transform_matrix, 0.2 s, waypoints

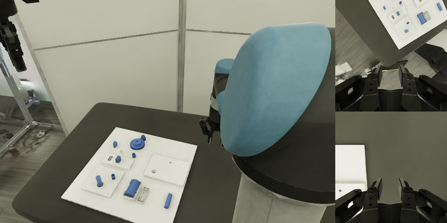R 499 -76 124, 0 0 -100, -14 -99 0, 30. L 326 440 465, -1 1 -100, -65 -76 0, 30. Camera -123 -12 700, 79 14 -60, 18 -98 0
right matrix: 0.990 -0.140 0.002 0.499 -0.140 -0.990 0.001 -0.076 0.002 -0.001 -1.000 0.124; gripper: 0.030
left matrix: 0.760 -0.650 -0.011 0.326 -0.650 -0.760 0.006 0.440 -0.013 0.002 -1.000 0.465; gripper: 0.030

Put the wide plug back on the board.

right matrix: 0.990 -0.140 -0.003 0.508 -0.140 -0.990 0.001 0.055 -0.003 -0.001 -1.000 0.105
left matrix: 0.760 -0.650 -0.011 0.327 -0.650 -0.760 0.006 0.440 -0.012 0.003 -1.000 0.464
